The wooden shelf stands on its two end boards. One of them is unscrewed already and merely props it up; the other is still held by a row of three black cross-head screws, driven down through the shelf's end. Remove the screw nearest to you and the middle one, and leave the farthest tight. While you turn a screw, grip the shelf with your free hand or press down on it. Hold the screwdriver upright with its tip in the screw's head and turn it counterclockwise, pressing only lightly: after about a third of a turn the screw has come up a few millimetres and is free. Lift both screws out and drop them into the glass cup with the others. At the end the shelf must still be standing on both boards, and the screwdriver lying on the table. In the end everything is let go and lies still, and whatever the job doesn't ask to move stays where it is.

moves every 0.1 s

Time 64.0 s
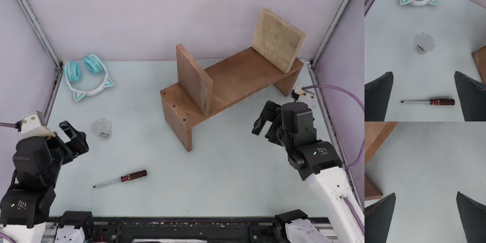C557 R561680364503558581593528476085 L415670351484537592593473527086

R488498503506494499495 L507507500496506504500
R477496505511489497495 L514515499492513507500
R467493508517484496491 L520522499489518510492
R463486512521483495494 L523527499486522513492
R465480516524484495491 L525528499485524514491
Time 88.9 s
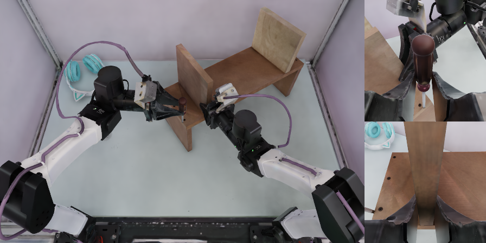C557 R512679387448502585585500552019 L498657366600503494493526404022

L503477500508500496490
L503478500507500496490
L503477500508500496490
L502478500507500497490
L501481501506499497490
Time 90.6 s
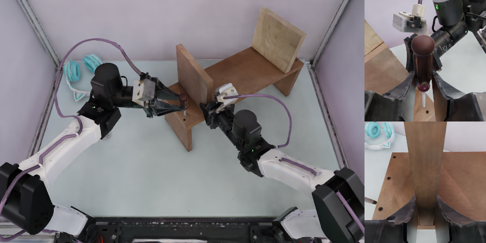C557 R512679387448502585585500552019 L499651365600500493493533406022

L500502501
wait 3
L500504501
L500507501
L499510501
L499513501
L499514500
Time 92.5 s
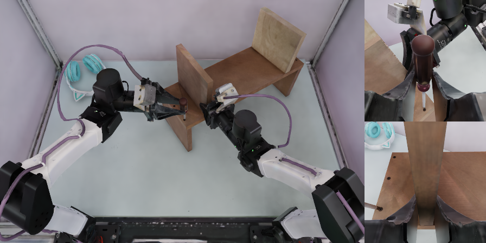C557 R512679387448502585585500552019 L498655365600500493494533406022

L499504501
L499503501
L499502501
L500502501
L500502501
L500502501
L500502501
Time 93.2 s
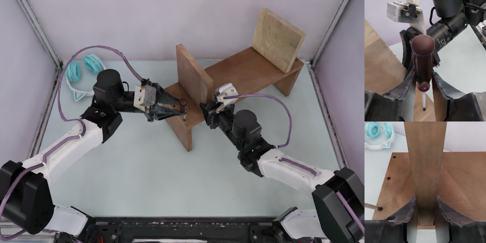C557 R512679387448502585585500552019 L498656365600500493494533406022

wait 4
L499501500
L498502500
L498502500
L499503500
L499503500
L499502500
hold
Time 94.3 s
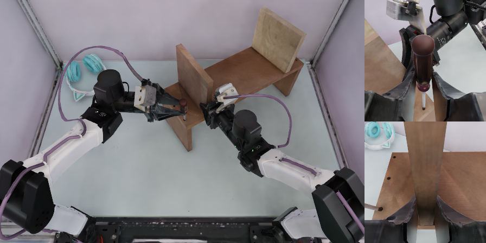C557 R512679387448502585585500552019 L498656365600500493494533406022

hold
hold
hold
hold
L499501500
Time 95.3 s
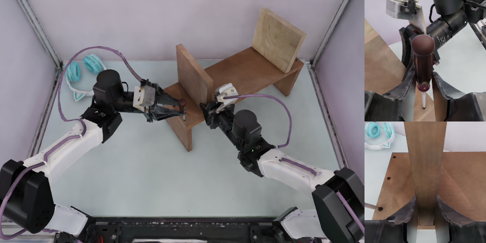C557 R512679387448502585585500552019 L498657365600500493493533406022

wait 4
L500500504497500500490
L501500507494500500490
L501499513489500501490
L502499517485500501490
L503499520482500502490
L503500520482499502490
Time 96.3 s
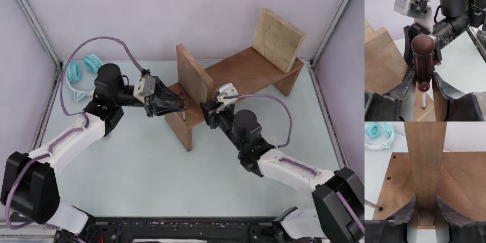C557 R512679387448502585585500552019 L498656369600499491492521403022

L502501518484499502490
L502502513488499501490
L502502511490499501490
L502502511490499501490
L502502513489499502490
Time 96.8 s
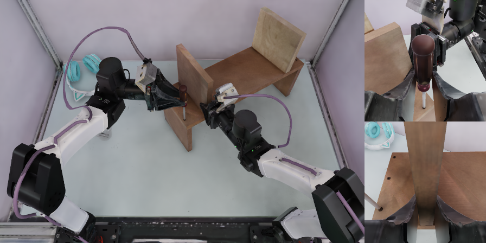C557 R512679387448502585585500552019 L498656374600499492492510401022

L502503513488500502490
L502503512489499502490
L502503509491499501490
L502504506494499501490
L501504505495499501490
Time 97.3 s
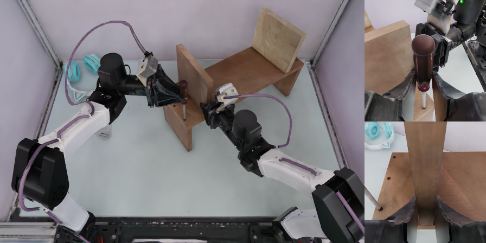C557 R512679387448502585585500552019 L498656376600499492492502400022

L502504504496499501490
L502504504496499501490
L502504504496500501490
L501504504497499501490
L501503503497499501490
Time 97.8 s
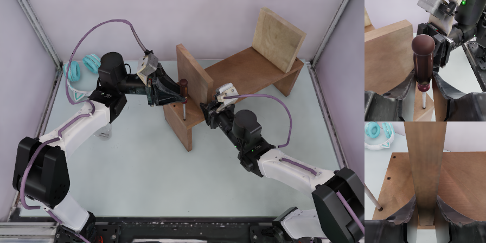C557 R512679387448502585585500552019 L499656377600499492492500400022

L501503502
L500503501
L500503501
L500503501
L500503501
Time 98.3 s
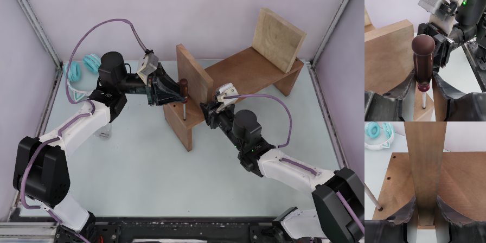C557 R512679387448502585585500552019 L499656377600499493492499400022

L500503501
L499503501
L500503500
L500503501
L500503500
L500503501
L500502501
L500502501
L500502501
L500502501
L500502501
L500502500
L500502500
L500502501501497501490
L500502501500494501490
L500502501500486501490
L499503502500480500490
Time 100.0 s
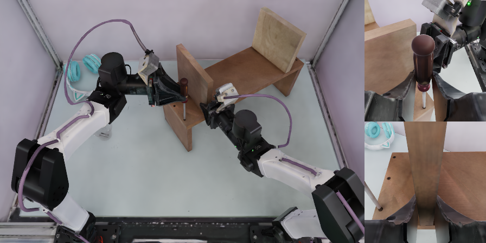C557 R512679387448502585585500552019 L499656377600500499499499400022

L498503501501475500490
L499503503500473500490
L499503504499472500490
L499503504498472500490
L499503504498471500490
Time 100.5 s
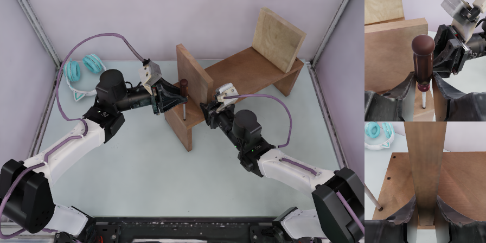C557 R512679387448502585585500552019 L499656377595500530530500405022

L499503504498471500490
L499503504498471500490
L498503504499471500490
L497504503499471499490
L496504503499471499490
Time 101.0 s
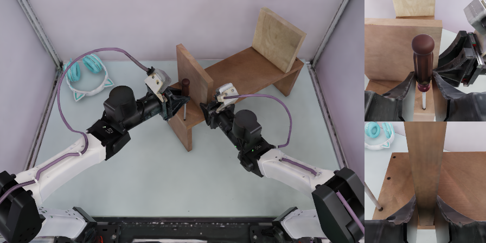C557 R512679387448502585585500552019 L499656378580500561560501420022

L496504503498471499490
L496504503498471499490
L495503502498479498490
L495503502498487498490
L496503501498494498490
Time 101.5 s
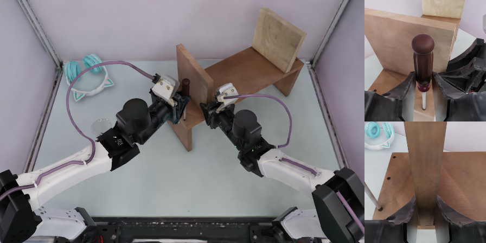C557 R512679387448502585585500552019 L499656378562500579579502438022

L497503501498496498490
L498504501498497499490
L498504500498498499490
L498503500
L499503500
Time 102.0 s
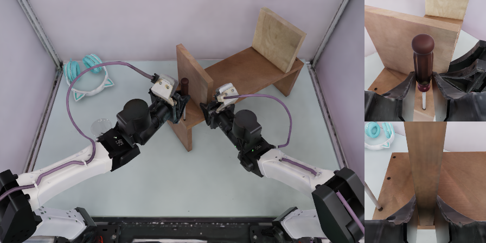C557 R512679387448502585585500552019 L498656379559500580580500441022

L500503499
L500503499
L500503499
L500503499
L500503499
L500503499499494501490
L500503499499487501490
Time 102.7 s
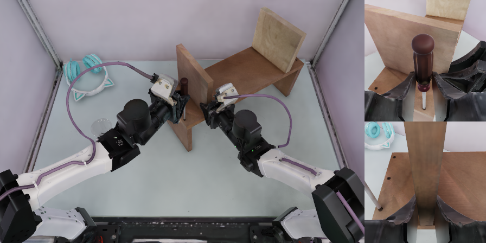C557 R512679387448502585585500552019 L498656379557500582582500443022

L500503499499480501490
L500502501500477501490
L500500501499476501490
L500500502499476501490
L500500501499476500490
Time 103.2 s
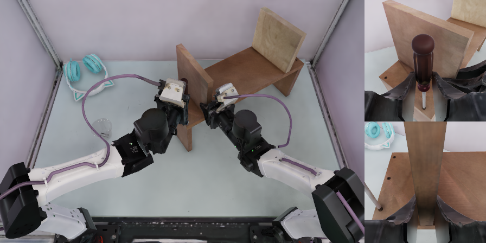C557 R512679387448502585585500552019 L497656379532499595595500468022

L500500501499476500490
L500500501499476500490
L500500500499476500490
L500500500500476500490
L501500500500476500490
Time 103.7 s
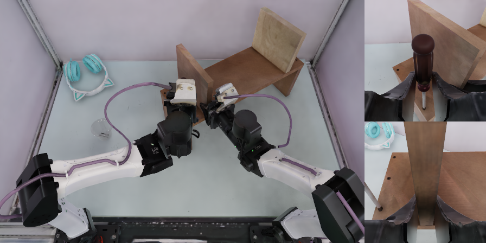C557 R512679387448502585585500552019 L497655379502499600600500498022

L501500499500476500490
L501500499500476500490
L501501499500476500490
L501501499500476500490
L501501499500483500490
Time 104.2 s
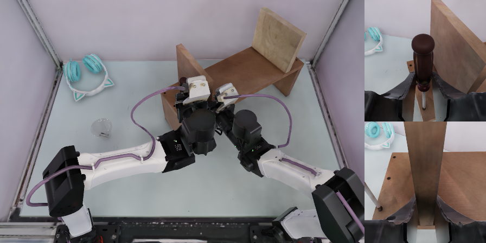C557 R512679387448502585585500552019 L496655379473499596596500527022

L502502499500490500490
L502502499500496500490
L504502500
L504502500
L505502500
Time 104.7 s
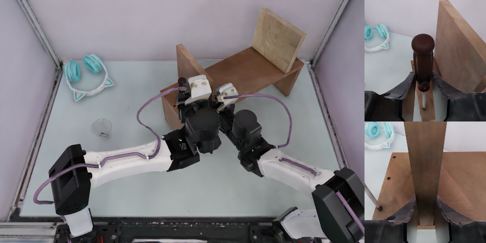C557 R512679387448502585585500552019 L496655379467499594594499533022

L505502500
L505502500
L505502500
L505502500
L505502500
L505502500
L505502500
L503502501
L501501501
L502500501
L502498501
L502495501
L502492501
L502488501
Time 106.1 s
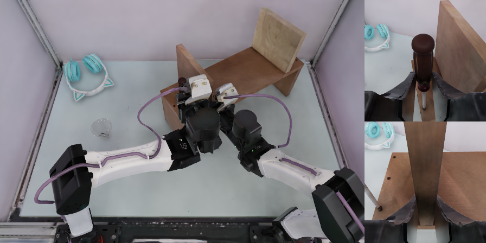C557 R512679387448502585585500552019 L496655379467499594594499533022

L502484501
L501480500
L500476500
L499477500
L498477499
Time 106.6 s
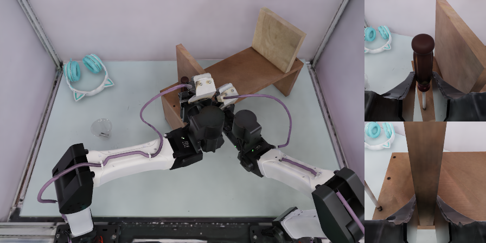C557 R512679387448502585585500552019 L497655379467500594594504533022

L497477499501500496490
L497477499502500496490
L497477499502500496490
L496478498502499496490
L496478498502499496490
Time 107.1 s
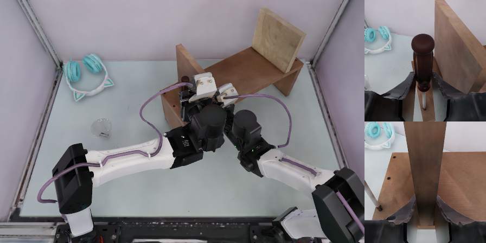C557 R512679387448502585585500552019 L497654379467500595594505533022

L496480498502499496490
L496485499502500496490
L500488500503502493490
L502489501504503491490
L503489501504503490490
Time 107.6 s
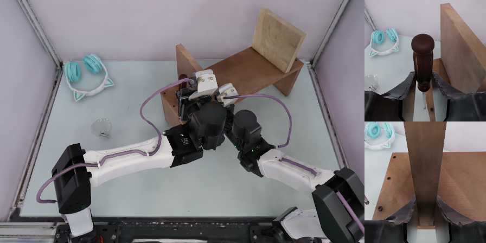C557 R512679387448502585585500552019 L495651378465500593593510535022

L503490501504503491490
L504494502503503492490
L505497502502502494490
L505501502501502497490
L504503502
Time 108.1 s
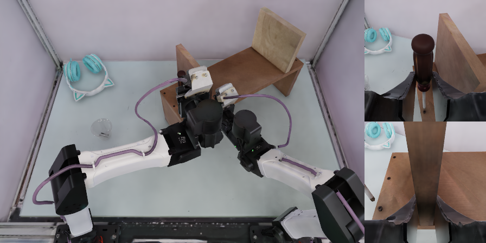C557 R512679387448502585585500552019 L495648379466499594594499534022

L502506501
L501506501499500503490
L500505500499500503490
L500505500499500503490
L500505500499500503490
L500505500
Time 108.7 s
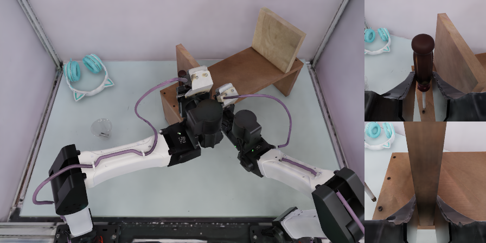C557 R512679387448502585585500552019 L496648379467499594594499533022

L500505500
L501505503499508503490
L502504505499516504490
L503501507499523505490
L502491506499527503490
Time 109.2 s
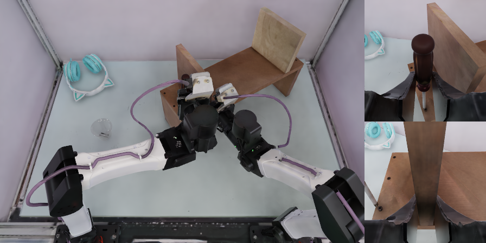C557 R512679387448502585585500552019 L497652380480500598598506520022

L502486506500528502490
L504489505500529503490
L508495504500530504490
L510499503500531505490
L511499502501532505490
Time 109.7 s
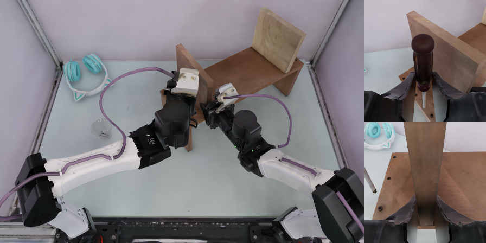C557 R512679387448502585585500552019 L496650382509501600599509491022

L510497500501532505490
L510494498502532504490
L510493496503532503490
L510494494503533503490
L510494492503533503490
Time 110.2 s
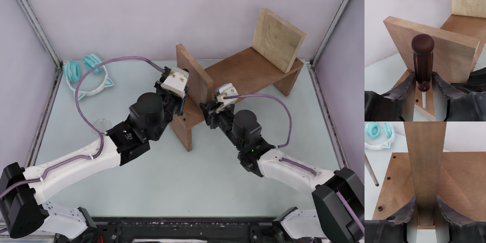C557 R512679387448502585585500552019 L496652384545503589588516455022

L510493491504533502490
L509493489504534502490
L508493488505534501490
L506492487505534501490
L506492486506534501490
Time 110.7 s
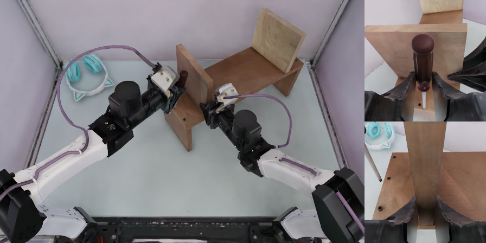C557 R512679387448502585585500552019 L496653384572505569567520428022

L505491484507535500490
L503491484507535500490
L502493485507535500490
L502494486508535500490
L502494488508535499490
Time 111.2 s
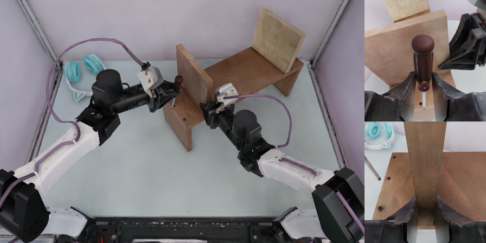C557 R512679387448502585585500552019 L493656382592505539537522410022

L501489490509533498490
L499482490511531497490
L500479491511526496490
L498481491511524497490
L497484494510522497490
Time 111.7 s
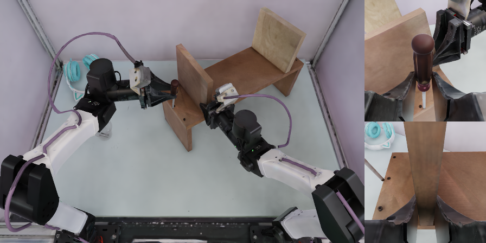C557 R512679387448502585585500552019 L491656380599502510509526404022

L495488496509522498490
L496490499507516498490
L498491498505511498490
L500491497504507499490
L500490500504504499490
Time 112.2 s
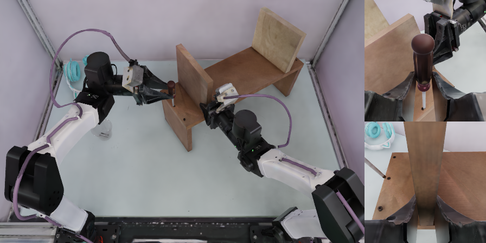C557 R512679387448502585585500552019 L490655379600501494495531405022

L501491502503502499490
L501492503
L501494503
L501497503
L500499502
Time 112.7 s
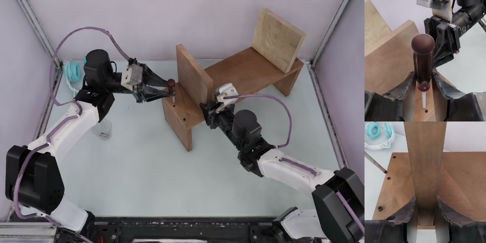C557 R512679387448502585585500552019 L490653379600500493493534406022

hold
hold
hold
L500503501
L499506501
L499507501
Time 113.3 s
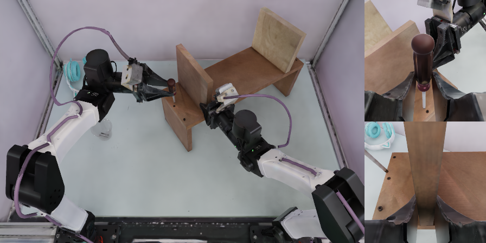C557 R512679387448502585585500552019 L490652379600500493493535406022

L498511501
L498514500
L498516500497500501490
L498516499496500501490
L499516499495500501490
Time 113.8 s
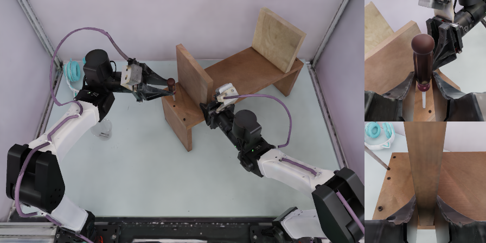C557 R512679387448502585585500552019 L490652380600499493494537407022

L498515499496500501490
L499515498496500501490
L499515498495500501490
L499513499496500501490
L499507499
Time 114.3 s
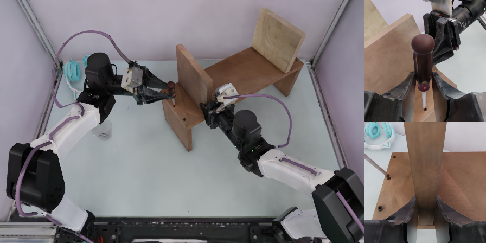C557 R512679387448502585585500552019 L490656379600500493493533406022

L499502500
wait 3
L501500499
hold
hold
L501500499
hold
L500501499
L500500500
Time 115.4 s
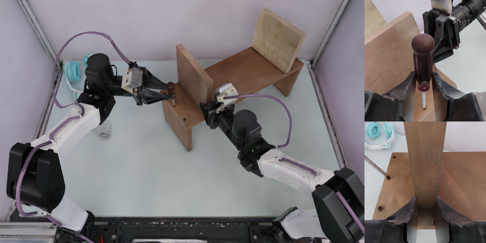C557 R512679387448502585585500552019 L490657379600500493493533406022

hold
hold
hold
L500500499
L501501499
hold
hold
L499500499
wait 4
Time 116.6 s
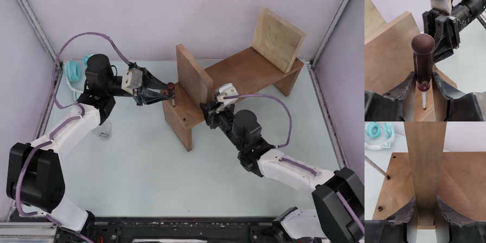C557 R512679387448502585585500552019 L490657379600499493493534406022

hold
L500501498
L501501498
L501501498
L501501498
L500501498
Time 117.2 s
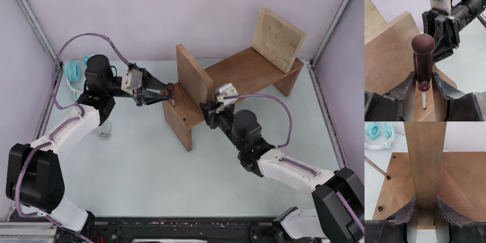C557 R512679387448502585585500552019 L489657379600499493493535406022

L500501498
L500501498
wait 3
L501501499
L502501499
L502501499
L502501499
L502501500
L502501500
L502501500
L502501500
L502501500
L502501500
L502501500
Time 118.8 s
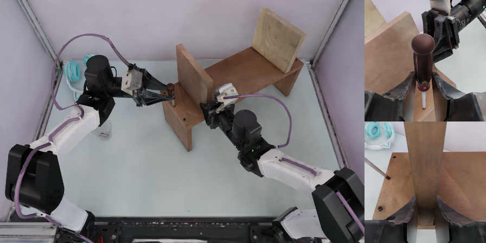C557 R512679387448502585585500552019 L489657379600500493494534406022

hold
hold
hold
hold
hold
L502501499
L502501500
L502501500
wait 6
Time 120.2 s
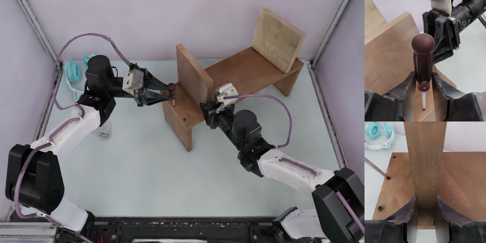C557 R512679387448502585585500552019 L490657379600500494494534406022

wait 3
L500501501
hold
hold
L500502501
L500502502
L500502502
L500502502
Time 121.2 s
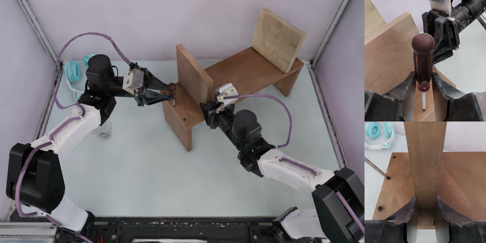C557 R512679387448502585585500552019 L490657379600500493493533406022

L500501502
L500501502
L500501502
L500501502
L500501502
L500501502
L500501502
L500501502
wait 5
L499500503497499500490
L500500507494499501490
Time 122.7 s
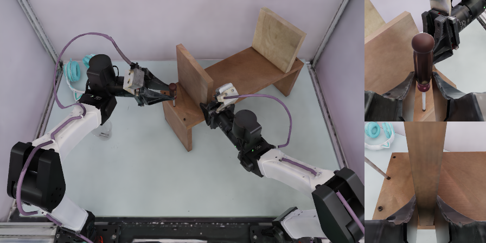C557 R512679387448502585585500552019 L491657379600500492493533406022

L500499513489499501490
L500498518485499501490
L499499520483499501490
L497500519483499501490
L495501518485498501490
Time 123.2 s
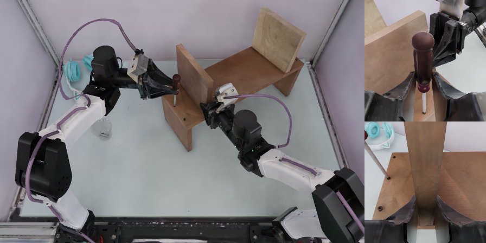C557 R512679387448502585585500552019 L493656385600500491492517402022

L494501512489499501490
L493501510490499501490
L493502510490499501490
L492502511489499501490
L491502512489499501490
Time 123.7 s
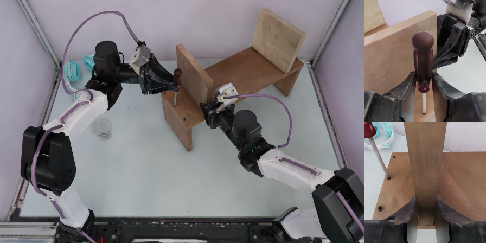C557 R512679387448502585585500552019 L493656388600500492492507401022

L491503512489499501490
L491503509492499501490
L491503507494499501490
L491503504496499500490
L491503504497499500490
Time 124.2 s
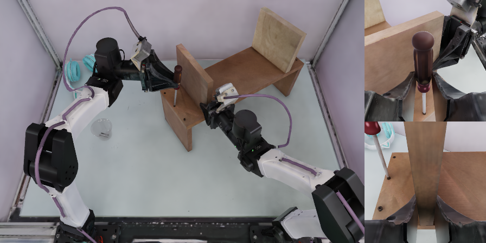C557 R512679387448502585585500552019 L493656390600500493493501400022

L491503504497499500490
L491503503
L491503502
L493503502
L496504501
